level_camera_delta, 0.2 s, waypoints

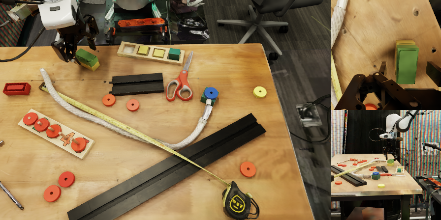R -249 497 449, 0 100 -1, 51 1 86, 64. Camera 541, -1 89 46, 100 1 0

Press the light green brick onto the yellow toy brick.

R500500500500500500496
